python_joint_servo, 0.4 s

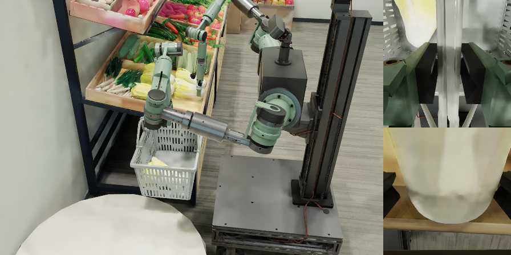R joints 18 28 -33 -116 93 60 61, 345 -443 273, 5 1 -100, 7 -100 0, 75. L joints -13 82 -14 -77 -106 98 -88, 416 75 415, -9 0 -100, 0 -100 0, 18. Camera 109 1551 1407, 11 -82 -56, -99 -14 0
right.servo_j([0.318, 0.486, -0.569, -2.029, 1.617, 1.051, 1.068])
right.gripper.move(0.075)
left.servo_j([-0.227, 1.427, -0.253, -1.353, -1.842, 1.712, -1.529])
left.gripper.move(0.018)

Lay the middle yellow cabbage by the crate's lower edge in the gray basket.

right.servo_j([0.327, 0.504, -0.618, -2.027, 1.607, 1.006, 1.088])
left.gripper.move(0.000)
